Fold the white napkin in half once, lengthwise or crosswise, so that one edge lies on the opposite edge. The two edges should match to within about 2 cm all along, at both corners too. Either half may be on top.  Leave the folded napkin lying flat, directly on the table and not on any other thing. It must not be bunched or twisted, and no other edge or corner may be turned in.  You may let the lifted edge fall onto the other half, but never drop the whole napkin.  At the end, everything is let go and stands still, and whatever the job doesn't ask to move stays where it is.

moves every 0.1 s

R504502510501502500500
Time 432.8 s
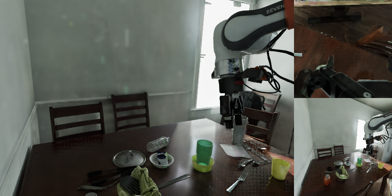C512 R574557393509596474432487428089e640474317

R508504519502505500500
R516509539504509500490
R523513555506512500490
R530517572507515499486
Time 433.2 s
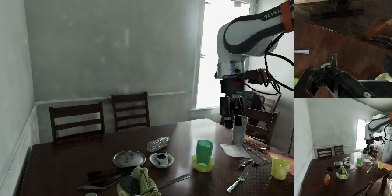C512 R578559402506597478426489433078e638473319

R534519583507515499494
R536521591506515499489
R537522595506514498494
R538524597506514498489
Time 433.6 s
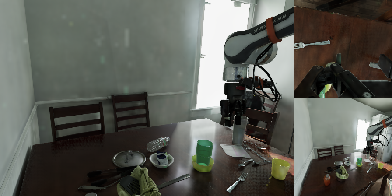C512 R588566426501599485416492446066e632471328

R538525598506514497494
R537527597505513497489
R536528596505513498494
R534531596505514499489
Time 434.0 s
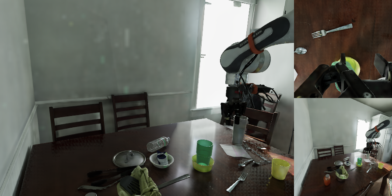C512 R600574451500600492409496459053e621471344

R534534597505514499494
R534538596505514499489
R535541596506513498494
R534546595506513498492
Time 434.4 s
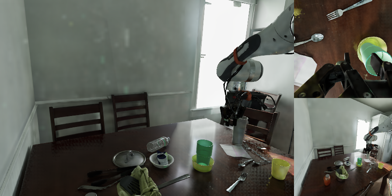C512 R610584476498600498404498473041e611477364

R534549593506513498500
R533554591506513499500
R532559589506513499500
R528566585506513500500
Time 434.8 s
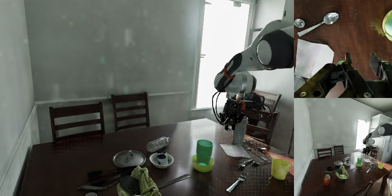C512 R620599498499600505401500488038e605491384

R525572581506513500500
R520574571507514500500
R516574563507515500500
R510567551507514500500
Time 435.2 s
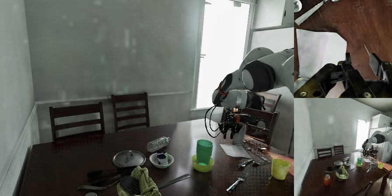C512 R627621515501599511400501501038e605509399

R506559543506512501500
R503547534505508501500
R502537528503505502500
R502525522503504502500
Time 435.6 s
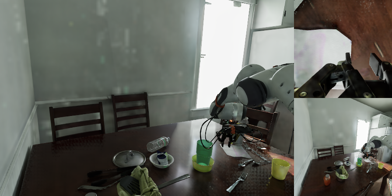C512 R628636521503599514400502507038e606521406

R501517519502503502500
R501509516502503502500
R500504513502502502500
R499501511502502502500
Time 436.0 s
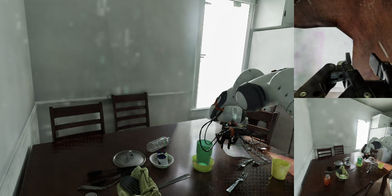C512 R629639523503599514400502508038e606525408

R499500510502502502500
R499500509502502502500
R500501509
R500501508
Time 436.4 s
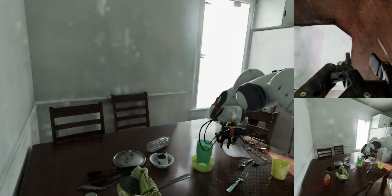C512 R628639524502599515400500509038e607525408

R501502506
R500502503
hold
hold
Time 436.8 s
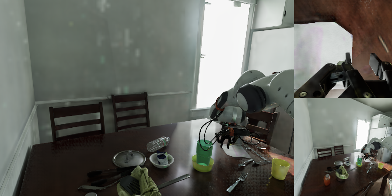C512 R628639526501599516400500510038e608527408

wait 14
R504502504
R506504509
R509509515
R511513519
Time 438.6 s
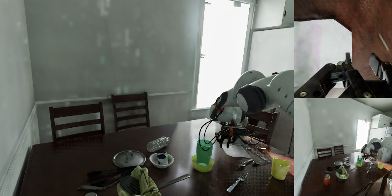C512 R629639527501599517400500510038e608528409

R511517520500501500500
R509517517
R506516514
R503515511
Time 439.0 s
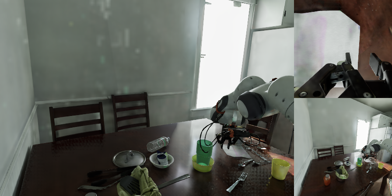C512 R632643531502598518401501510038e610534411

R502513510
R501511508
R501511507499501501500
R501511506
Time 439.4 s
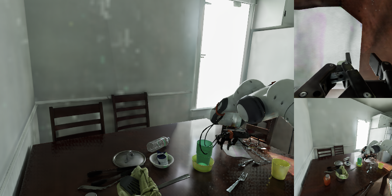C512 R632645532503598518401501511038e611537411

R501510505
R501509505
R501507504499500501462
R501506504499500501462
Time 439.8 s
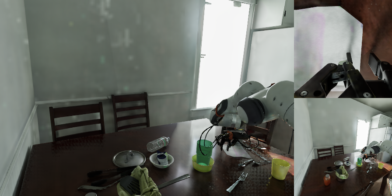C512 R632647533503598518401501511030e611539412

R501504503499500501465
R500505503499500501475
R500505502499500501485
R500505502499500501492
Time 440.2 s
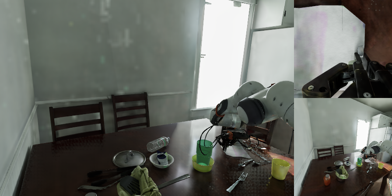C512 R632647533503598518401501511009e612539412

R500505502499500501492
R500505501499500501492
R500505501
R500505500
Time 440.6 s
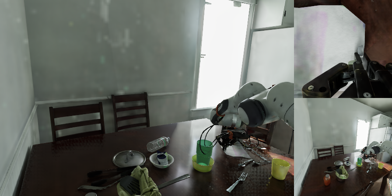C512 R632647534502598518401500511009e613540412

R500505499
R500505498
R500505498
R500505498
R500505498
R500505498
R500505498
R500505498
R500505497
R500505497
R498496498
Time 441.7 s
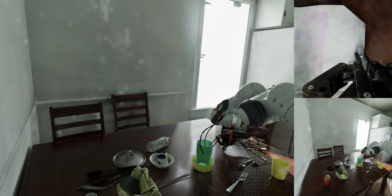C512 R632647534501598518401499511009e613541412

R496488498
R485468499
R474449500
R465430499
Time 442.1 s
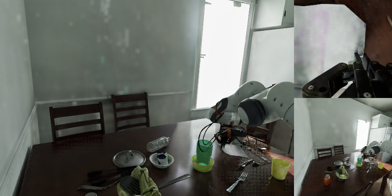C512 R628642536501598518401499511009e612539412

R461417497
R473434494
R481440491
R487445489498501498492
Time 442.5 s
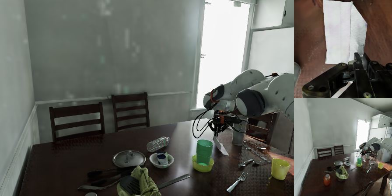C512 R617623538500598519401498510009e608530409

R497451488498501498492
R503453488
R515463487
R525473486
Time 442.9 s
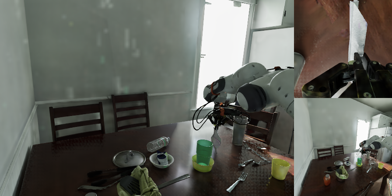C512 R618612538501598519401499511009e608526408

R536489485
R543501483
R538505483
R537510484
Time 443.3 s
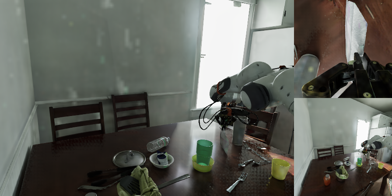C512 R629613536502599517401500513009e612525408

R535513487
R534516489
R535521491
R535524492502498500492
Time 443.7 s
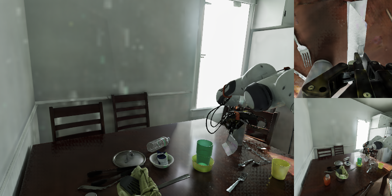C512 R641619533503599515401501513009e616526409

R532524494502498501492
R526525495502498501492
R522525496502497501492
R511523499503497501492
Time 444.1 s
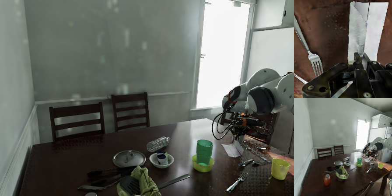C512 R650628531503599514401501514009e619529410

R502520501503497501492
R491518503503497500492
R484516505503498500492
R478515506503498500492
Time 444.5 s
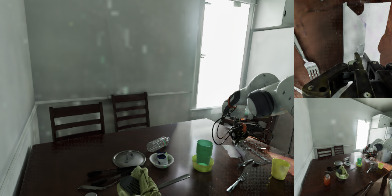C512 R649636530502599514401500513009e620533411

R476514507503498500492
R474513507503499499492
R473512507503500499492
R474509507503500499492
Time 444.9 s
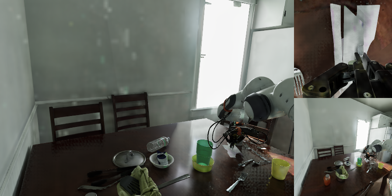C512 R642641531501599515401500511009e617536412

R475507507503500499492
R481503507503500499492
R486500506503500499492
R492497506503500499516
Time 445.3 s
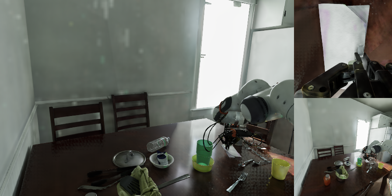C512 R636644532501599515401500511009e615538412

R496495505503501500516
R498495504503501500515
R499495504503500500506
R499495504
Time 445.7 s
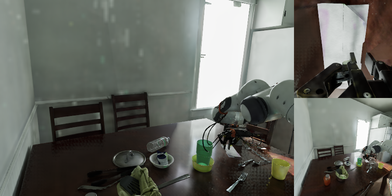C512 R635644532502599515401500511024e615538412

R499495504
R499496502
R499497500
R499498498
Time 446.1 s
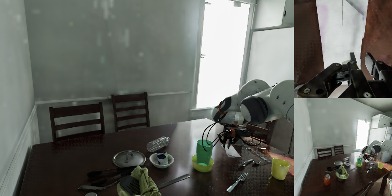C512 R635643534501598518401499512024e615538412

R499498497
R500499496
R501494495499499499514
R501488494499500499514
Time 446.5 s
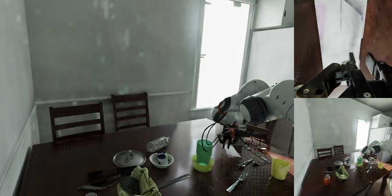C512 R635644534502598518401500511031e614537412

R501472493499500499525
R500457490499500500516
R500442487499500500522
R499433482498500500514
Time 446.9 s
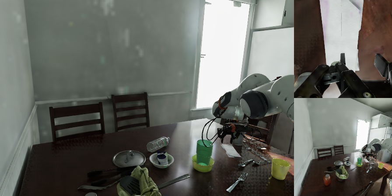C512 R635633535502598520401500511057e613531410

R499437479497500500506
R499445477496500500500
R500462478495500500500
R501475480495499499500
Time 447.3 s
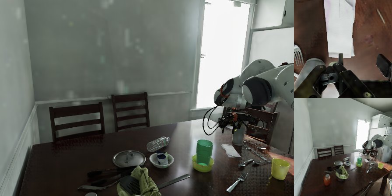C512 R634617532501598521401498512060e611520406

R502488483496499499500
R503495486496499498500
R503499489496499498500
R503499491497499498500
